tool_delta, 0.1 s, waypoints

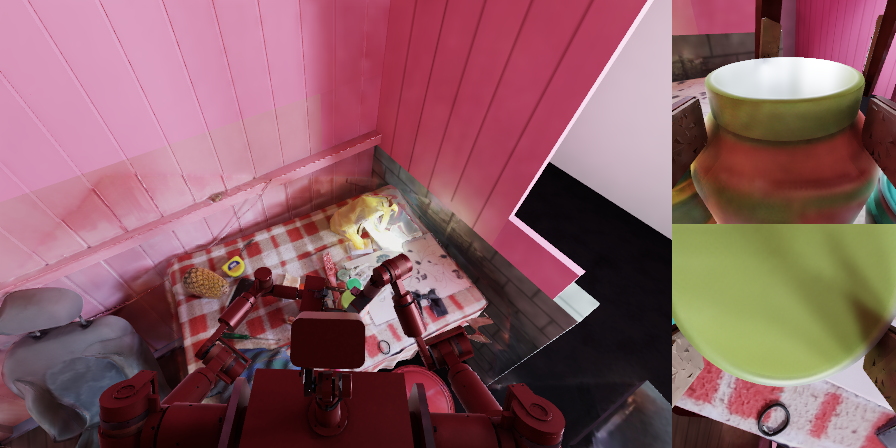R 86 1090 507, -15 98 14, 67 0 74, 72. L 23 1104 533, 99 8 -12, -12 1 -99, 71. Camera 1224, 0 78 63, 100 0 0

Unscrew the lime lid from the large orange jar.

R500502500502500491487 L496501500501498500495
